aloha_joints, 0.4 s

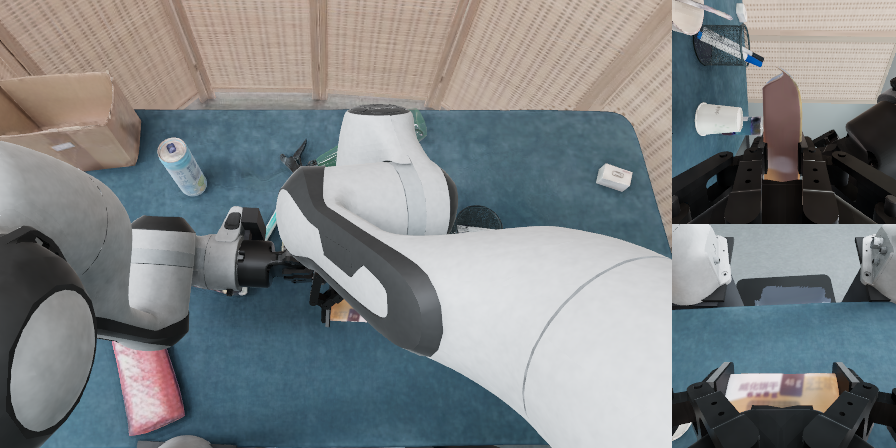R joints -13 -5 42 -140 20 103 153, 254 -28 177, -58 0 -81, 0 100 0, 85. L joints -5 14 6 -154 -89 88 32, 337 5 176, 0 -100 0, 1 0 100, 23. Camera 148 10 848, 37 0 -93, 5 -100 1
[-0.080, 0.246, 0.099, -2.685, -1.556, 1.544, 0.562, 0.27, -0.231, -0.082, 0.740, -2.446, 0.347, 1.799, 2.669, 1.00]

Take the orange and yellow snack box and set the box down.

[-0.078, 0.242, 0.100, -2.685, -1.553, 1.554, 0.563, 0.27, -0.206, -0.260, 0.726, -2.461, 0.420, 1.662, 2.620, 0.95]
